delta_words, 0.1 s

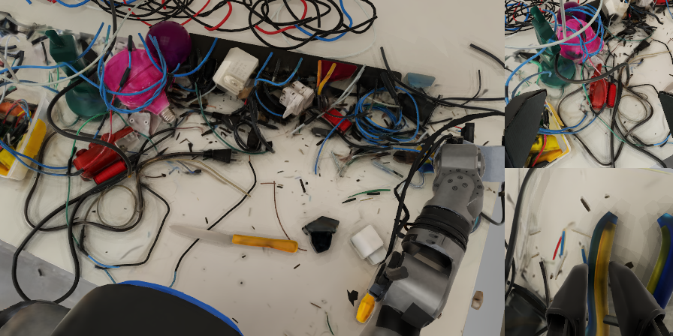R 341 676 245, 47 78 42, 2 46 -89, 16. L -327 458 190, 62 58 53, 67 -3 -74, 82. Camera 696, 0 95 31, 100 0 0

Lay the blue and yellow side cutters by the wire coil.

R left 1 near 4 ccw 2 close 16
